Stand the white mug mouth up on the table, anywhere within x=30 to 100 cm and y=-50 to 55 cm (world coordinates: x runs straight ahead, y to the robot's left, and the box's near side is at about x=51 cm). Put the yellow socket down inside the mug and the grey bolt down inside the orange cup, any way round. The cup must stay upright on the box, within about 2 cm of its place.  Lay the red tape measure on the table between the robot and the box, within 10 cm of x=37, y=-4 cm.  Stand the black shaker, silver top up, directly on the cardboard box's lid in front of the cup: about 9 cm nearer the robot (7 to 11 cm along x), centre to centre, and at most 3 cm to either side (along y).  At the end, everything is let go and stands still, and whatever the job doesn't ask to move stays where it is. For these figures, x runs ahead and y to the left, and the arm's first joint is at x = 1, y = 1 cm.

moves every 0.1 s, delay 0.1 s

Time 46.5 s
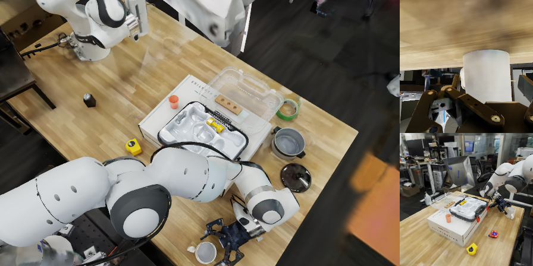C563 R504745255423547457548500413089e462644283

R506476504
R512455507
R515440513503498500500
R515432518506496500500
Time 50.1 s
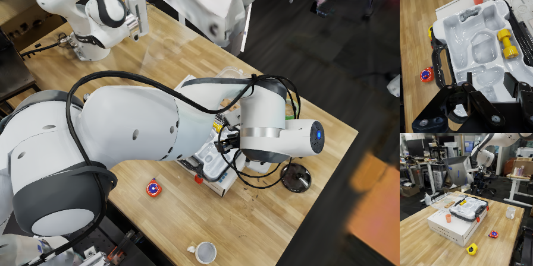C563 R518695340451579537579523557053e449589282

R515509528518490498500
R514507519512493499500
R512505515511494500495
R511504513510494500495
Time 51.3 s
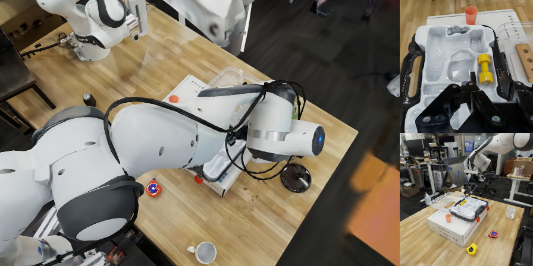C563 R521698354447569550569501572043e455600281

R506502500503498502500
R506502500503498502500
R505502500502498502500
R506502500
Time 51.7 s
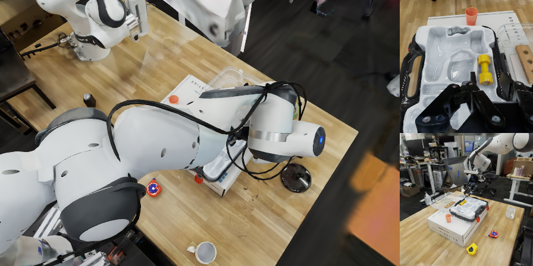C563 R521698354446568550568501573043e456601281

R507500502
R507497503
R505495503
R503495502
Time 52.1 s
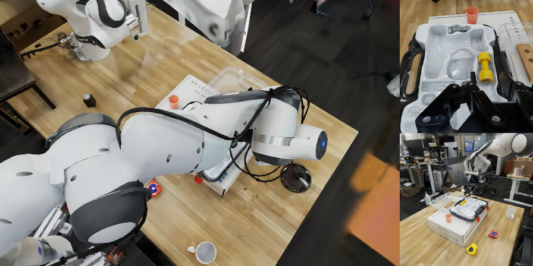C563 R522699354445567550568501574043e458605281

R500496501
hold
R498500499
R498501499
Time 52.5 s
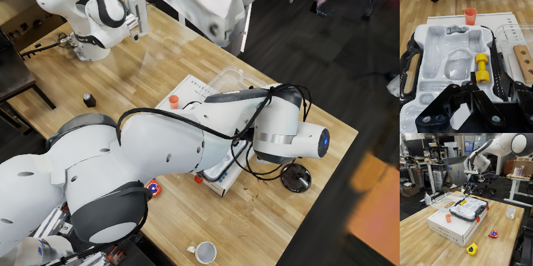C563 R523698354445567550567500574043e458605281

R498501499
R498501499
R498501499
R498501499
R498501499
R498500499
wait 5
R494508506
R490516511
R488522515
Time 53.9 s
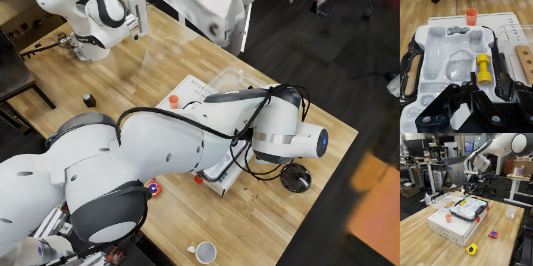C563 R522699355444566550567501574043e458605281

R489524515
R493522514
R496519511
R500516509503501498500
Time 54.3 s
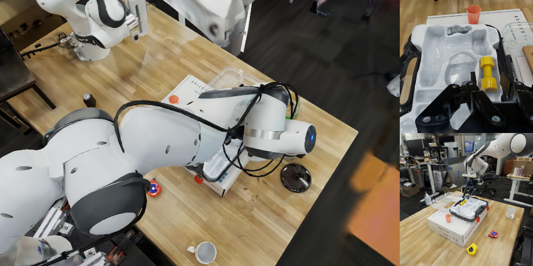C563 R517705358444567548567503574043e456605284

R503515507503500498500
R504515506503500498500
R505516506503500498500
R506517506503500498500
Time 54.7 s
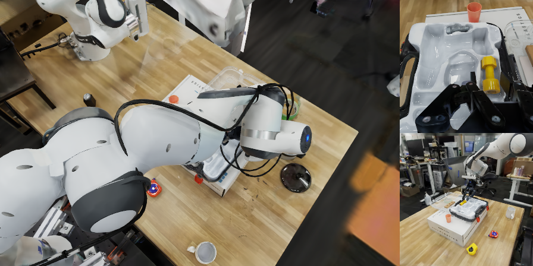C563 R516707358444567548567503574043e456605284

R506517506503500498500
R506514506503500498500
R507511507503500498500
R507509507503500498500
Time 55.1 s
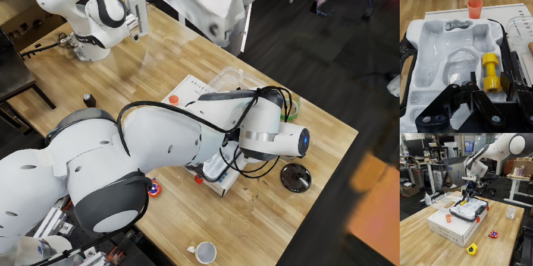C563 R516710358444567548567503574043e457606285

R508508507503500498500
R508507507503500498500
R508507507503500498500
R507507506503500498500
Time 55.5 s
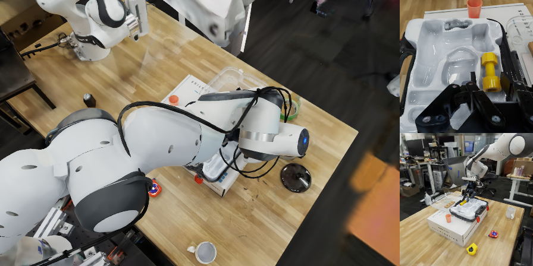C563 R516710359444567548567503574043e457607285

R506505504
R505503502
R503502500
R502502499
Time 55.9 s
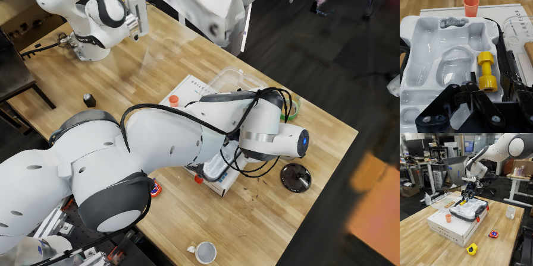C563 R517711360445567550567500574043e457608285

R501502499
R500502498
R500501498
R500501499
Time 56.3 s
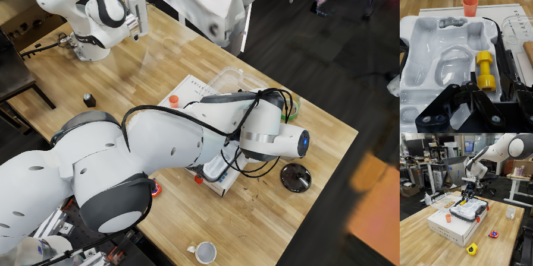C563 R517711360445567550567500574043e458609285

R500501499
R500501499500500500460
R499501499500500500460
R500502499499500500460
R497502499499499500469
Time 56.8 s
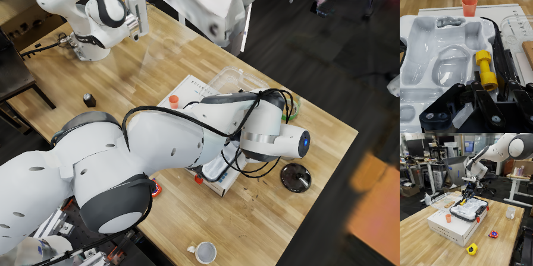C563 R518711360445567551568499574030e458609285

R497502499499499500471
R497503498499499500472
R497503498499499500472
R497502498
R497502498
R497502498
R497502498
R497491498
R497481498
R497466497
R496452495498500500490
